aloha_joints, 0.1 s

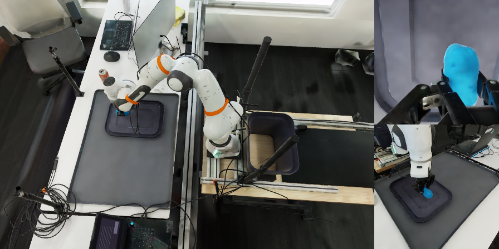R joints -40 38 27 -103 -24 136 -3, 629 -165 79, -1 0 -100, -7 100 0, 36. Camera 162 598 1485, 2 -45 -89, -100 -7 1
[-0.693, 0.662, 0.476, -1.804, -0.413, 2.381, -0.059, 0.41]

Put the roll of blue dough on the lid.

[-0.687, 0.671, 0.472, -1.793, -0.415, 2.377, -0.054, 0.00]
